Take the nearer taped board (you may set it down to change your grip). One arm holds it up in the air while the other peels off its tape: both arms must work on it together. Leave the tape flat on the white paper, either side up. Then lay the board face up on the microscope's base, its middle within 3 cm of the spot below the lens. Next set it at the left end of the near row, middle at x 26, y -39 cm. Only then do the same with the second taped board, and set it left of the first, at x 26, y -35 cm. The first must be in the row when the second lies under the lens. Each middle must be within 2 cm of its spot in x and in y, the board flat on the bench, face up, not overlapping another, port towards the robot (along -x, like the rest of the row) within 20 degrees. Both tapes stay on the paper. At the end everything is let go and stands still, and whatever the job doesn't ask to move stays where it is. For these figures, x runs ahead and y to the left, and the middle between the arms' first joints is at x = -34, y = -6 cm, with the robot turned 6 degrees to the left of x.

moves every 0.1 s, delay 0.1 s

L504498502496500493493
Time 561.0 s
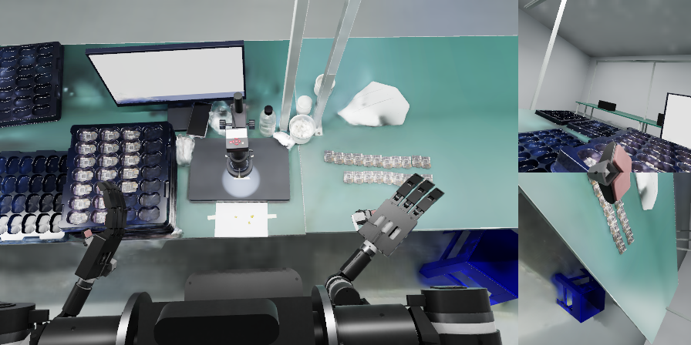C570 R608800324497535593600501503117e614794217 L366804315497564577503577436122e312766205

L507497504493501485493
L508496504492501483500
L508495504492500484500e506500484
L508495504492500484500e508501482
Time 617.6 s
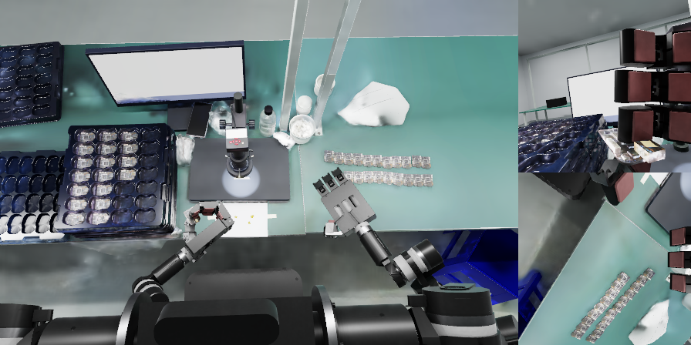C570 R565807325429570508536526590092e649783229 L454809331498581559455552427000e392791199

R492501502496492499500 L512502501500505507500
R490500502497491500500 L513502501500506508500
R490501502497492500500e504498519 L513502501500506508500
R491501502497493500500e500500516 L512502501500505507500
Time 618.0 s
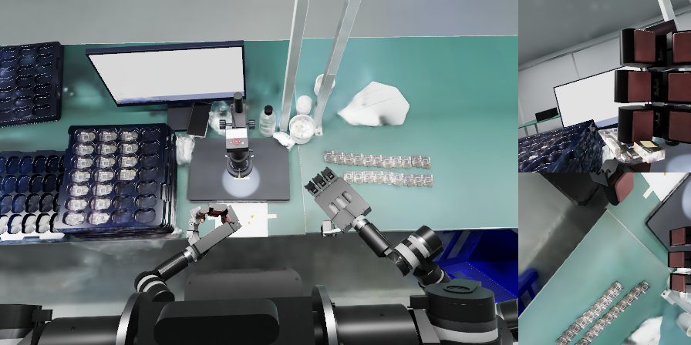C570 R561807325429571495525531592092e653781239 L459811331494581559443545432000e394792203

R490501501496492500495 L513502501500505506500
R490502501496492499495 L513502501500505507500e502503513
R490501502497492500500 L513502501500506508500
R491500502497493500500 L512501501501506507500
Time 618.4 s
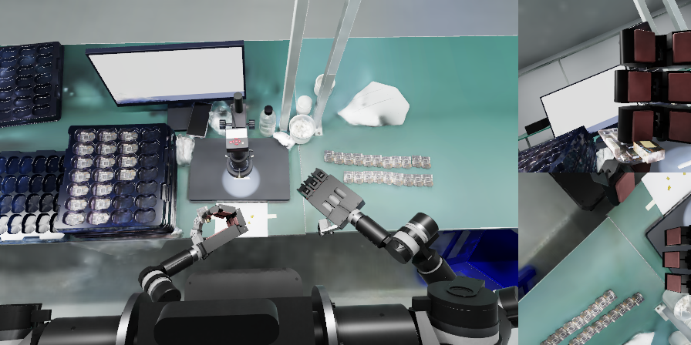C570 R556808325431570483514536592087e653780248 L465812331490580559433538436000e396792207

R492501502496493499500 L513502501501505507500
R490501502496491500500 L513503501500505508500
R489501502497491500500e497498519 L514502501500506508500
R491501502497493500500e494501515 L512501501500505506500
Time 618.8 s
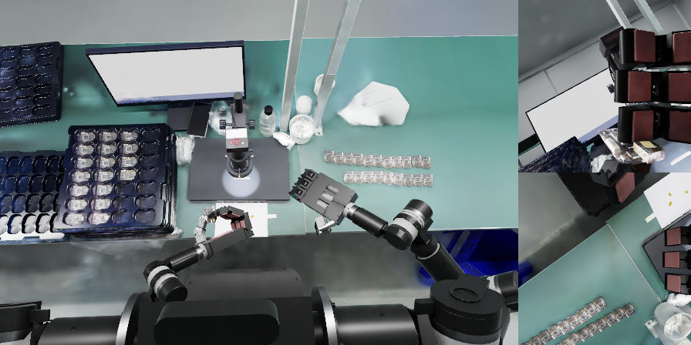C570 R552809325435570470503541591087e654778257 L470814332485579560423529443000e398793213

R489501500496493500495 L512501501500505506500
R489502501496492500495 L513502501501506508500
R489501502496491500500 L514502502501506508500
R491501501497493500500 L513501502500505507500
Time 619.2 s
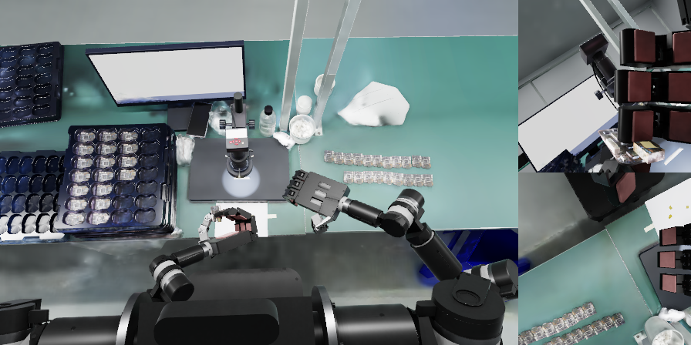C570 R548809326439568459492546588082e651777264 L476815332482577561416520450000e400793219

R490501501497493500500 L513501501500505507500
R489502501496491499500 L514502501500505507500e499502522
R488501502496491500500 L514502501501506508500e496503527
R489500501496493500500 L511501502501506508500
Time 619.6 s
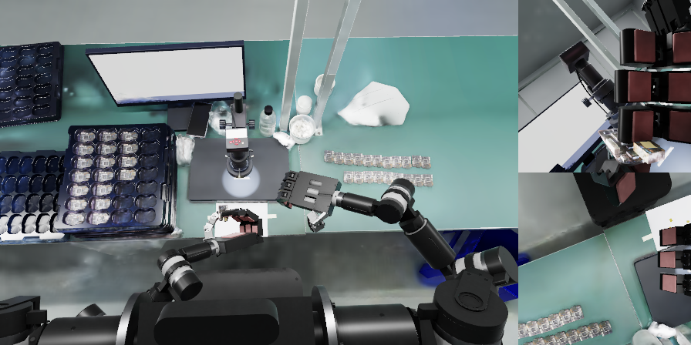C570 R543810326446566448481551584082e648776272 L481816332478575562411510456000e402794226

R493500500497495500495 L507506503500502503500
R494500501498495500495 L504511503
R494501501498496500500 L502513502e487503512
R494501501498496500500 L502513503e485504515
